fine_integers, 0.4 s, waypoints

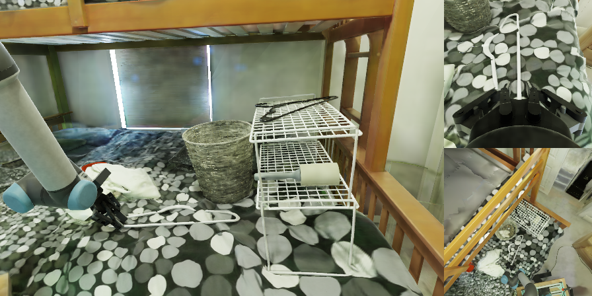R 413 324 40, 51 -33 -80, -54 -84 0, 36. Camera 250 -473 532, 56 76 -32, 80 -60 -3
41292,32370,4005,27026,-7913,9080,3601

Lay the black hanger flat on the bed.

44006,29181,21565,27867,-6297,9069,3611
